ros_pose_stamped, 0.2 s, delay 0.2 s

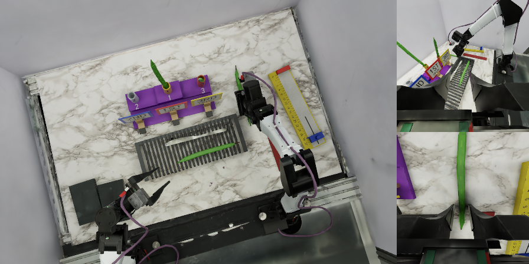R 438 -274 17, 48 1 -88, 1 -100 0, 39. L 245 96 298, 39 -92 0, -92 -39 0, 49. Camera 236 -21 1342, 11 -3 -99, -27 -96 0
right_pose: {position: {x: 0.4377, y: -0.2737, z: 0.0174}, orientation: {x: -0.969, y: -0.004, z: -0.248, w: 0.003}}
right_gripper: {position: 0.0390}
left_pose: {position: {x: 0.2448, y: 0.0965, z: 0.2979}, orientation: {x: 0.589, y: -0.391, z: 0.589, w: 0.391}}
left_gripper: {position: 0.0491}

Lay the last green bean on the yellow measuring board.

right_pose: {position: {x: 0.4365, y: -0.2745, z: 0.0166}, orientation: {x: -0.970, y: -0.004, z: -0.244, w: 0.002}}
right_gripper: {position: 0.0000}
left_pose: {position: {x: 0.2448, y: 0.0964, z: 0.2978}, orientation: {x: 0.590, y: -0.391, z: 0.588, w: 0.391}}
left_gripper: {position: 0.0504}
